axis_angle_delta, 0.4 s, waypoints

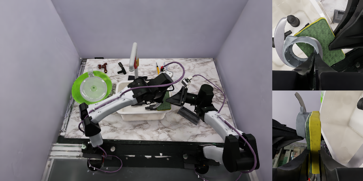R 245 -86 244, 22 97 -6, 27 -12 -96, 13. L 241 -39 280, 57 -36 -74, -44 -89 10, 4. Camera -162 30 974, 53 8 -85, 10 -99 -3

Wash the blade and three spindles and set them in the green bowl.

right position: 3.9 1.0 1.5; rotation: 0.15 -0.30 0.94 5.6; gripper: 0.0
left position: 1.2 0.2 0.4; rotation: -0.08 -0.80 0.60 2.7; gripper: 0.0
